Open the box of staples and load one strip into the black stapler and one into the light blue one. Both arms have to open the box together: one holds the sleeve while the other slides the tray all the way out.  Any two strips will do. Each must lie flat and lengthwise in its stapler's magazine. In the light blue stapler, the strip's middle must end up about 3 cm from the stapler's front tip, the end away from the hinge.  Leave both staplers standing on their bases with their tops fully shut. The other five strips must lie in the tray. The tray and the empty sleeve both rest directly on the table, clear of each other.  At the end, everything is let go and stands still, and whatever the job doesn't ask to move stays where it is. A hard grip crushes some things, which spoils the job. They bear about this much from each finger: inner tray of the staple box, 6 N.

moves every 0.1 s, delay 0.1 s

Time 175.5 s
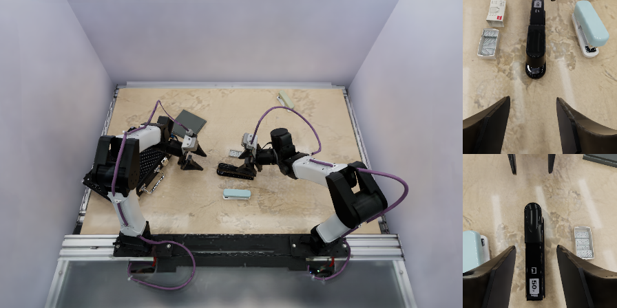C562 R507712357409539516518501598047 L475719362591538485485498401056

hold
hold
hold
hold
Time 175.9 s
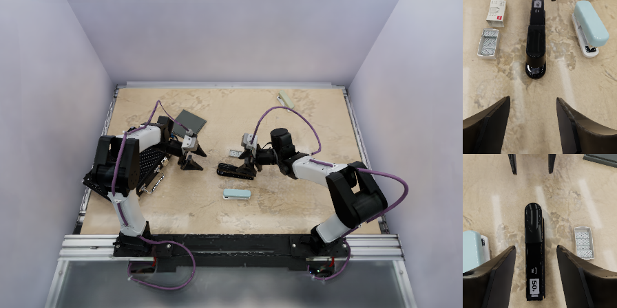C562 R507712357409539516517501598047 L475719362591538485485498401056

done
